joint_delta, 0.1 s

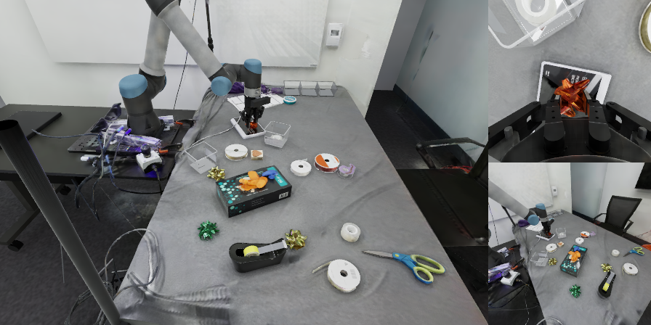R joints -186 -67 121 -143 -90 47, 509 83 50, -1 0 -100, -79 -61 1, 30. Camera 566 -1029 683, -7 78 -62, 100 8 0

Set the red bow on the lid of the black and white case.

R501511506478501501540
